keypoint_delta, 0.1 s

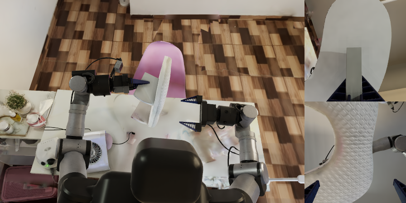R 155 915 461, -99 7 12, -12 7 -99, 103. L -3 811 544, 99 1 14, 3 -98 -21, 12. Camera 1191, 2 87 49, 100 -2 0

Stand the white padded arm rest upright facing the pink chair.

R480507497503492503498474503 L491494505497489504501465498
